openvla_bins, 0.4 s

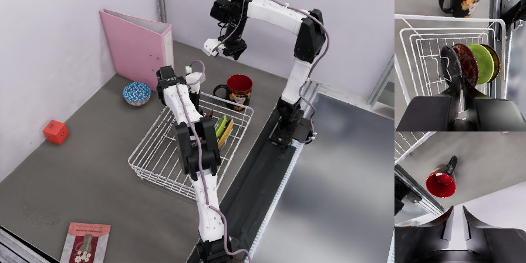R 133 -284 1284, -17 62 77, -62 -67 40, 24. L -2 -52 1183, 51 10 85, 82 22 -52, 5. Camera 1031, 0 -63 -78

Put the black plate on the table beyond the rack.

127 127 128 128 128 128 68 139 111 98 131 137 122 0
